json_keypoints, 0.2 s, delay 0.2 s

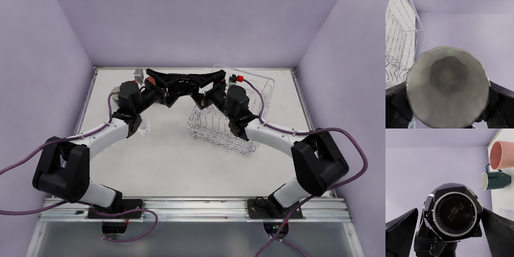R 391 10 286, 80 60 -2, -2 -1 -100, 87. L 394 65 280, 75 -66 -5, 4 -3 100, 79. Camera -111 12 855, 49 0 -87, 0 -100 0
{"right": {"points": [295.1, -62.6, 287.7, 391.8, 9.9, 339.4, 390.2, 9.2, 232.1]}, "left": {"points": [304.9, 144.8, 286.2, 396.6, 63.8, 329.9, 392.4, 66.5, 230.6]}}

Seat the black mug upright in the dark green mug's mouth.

{"right": {"points": [250.3, -94.5, 286.9, 347.9, -22.0, 337.5, 345.2, -23.8, 229.4]}, "left": {"points": [310.7, 191.3, 291.8, 399.5, 107.6, 311.1, 398.2, 113.2, 252.9]}}
